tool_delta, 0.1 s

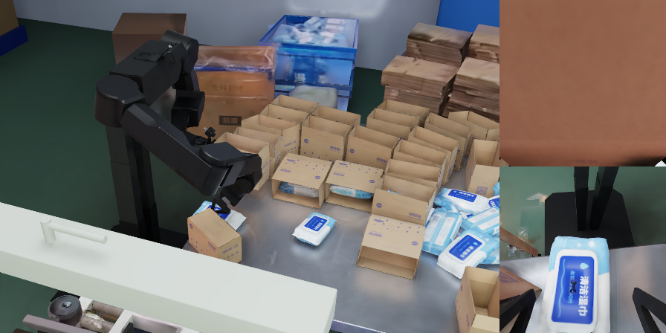R -95 1173 1508, -57 77 28, 42 -2 91, 99. L -76 1149 1709, 88 17 -45, -45 0 -89, 88. Camera 1253, 0 56 83, 100 0 0

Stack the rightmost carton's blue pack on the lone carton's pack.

R480496520504502498501 L500501498499500501494
